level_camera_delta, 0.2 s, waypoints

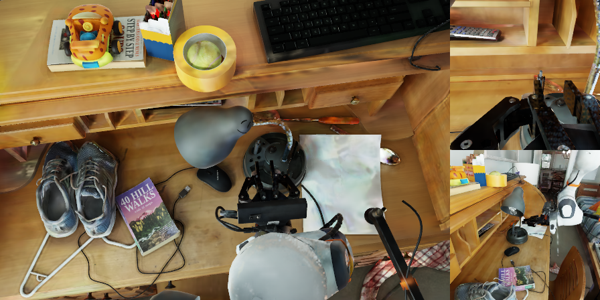R 91 931 315, -7 28 96, 100 0 7, 31. Camera 1115, 0 93 36, 100 0 0

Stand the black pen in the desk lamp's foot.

R499498499500500501501
